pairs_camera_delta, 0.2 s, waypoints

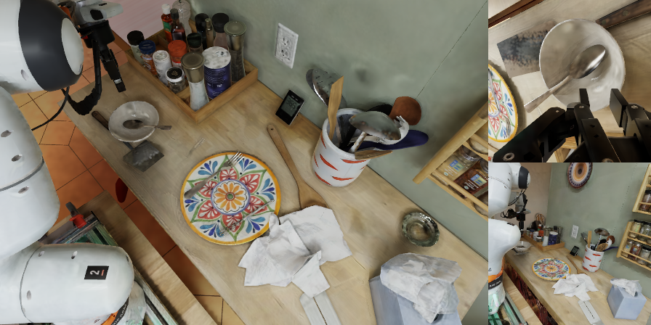R -344 -213 910, 22 82 54, -38 -44 82, 28. Camera 824, 1 -49 -87

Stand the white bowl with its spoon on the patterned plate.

position x=-8 y=-5 z=+16 rotation rx=-1.0 ry=+0.5 rz=+0.9
